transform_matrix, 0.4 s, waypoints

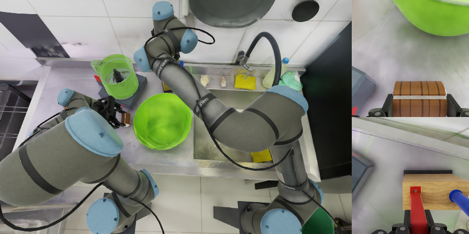R 657 137 434, 0 0 -100, 25 -97 0, 19. L 437 343 280, 6 -57 -82, -99 -10 0, 65. Camera 62 56 1223, 39 2 -92, 6 -100 0
right matrix: 0.968 0.251 -0.001 0.657 0.251 -0.968 -0.001 0.137 -0.001 0.001 -1.000 0.434; gripper: 0.019
left matrix: 0.088 -0.994 0.058 0.437 -0.817 -0.105 -0.567 0.343 0.569 0.002 -0.822 0.280; gripper: 0.065

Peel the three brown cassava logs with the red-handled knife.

right matrix: 0.968 0.253 -0.001 0.658 0.253 -0.968 -0.001 0.136 -0.001 0.001 -1.000 0.490; gripper: 0.000
left matrix: 0.087 -0.994 0.058 0.437 -0.818 -0.105 -0.566 0.344 0.569 0.002 -0.822 0.280; gripper: 0.025
